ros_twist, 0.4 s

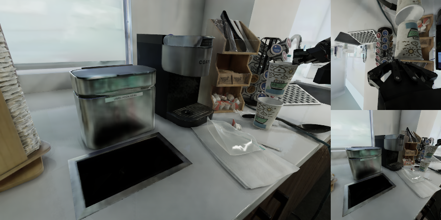R 491 -214 262, 70 -60 -38, 64 76 -1, 4. Camera 284 482 320, 73 -53 -42, -57 -82 5

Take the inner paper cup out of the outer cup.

twist: {linear: {x: 0.061, y: 0.096, z: -0.004}, angular: {x: 0.00, y: 0.00, z: 0.00}}
gripper: {position: 0.003}
